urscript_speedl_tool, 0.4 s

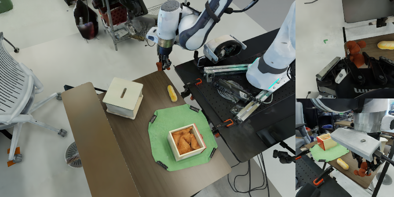R 77 762 651, -2 100 2, 29 2 -96, 42. Camera 842, 0 86 50, 100 0 0

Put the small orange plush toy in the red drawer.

speedl(in_tool([0.000, 0.000, -0.001, -0.01, 0.02, 0.00]), a=5)
rq_move(247)
